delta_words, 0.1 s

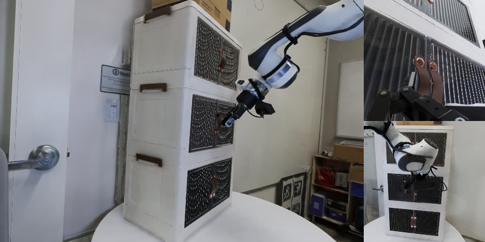R 172 26 817, -62 79 3, -3 2 -100, 88. Camera 440, 0 2 100, 100 -6 0

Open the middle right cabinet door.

R left 14 down 4 near 9 tipnear 1 tipleft 1 open 1
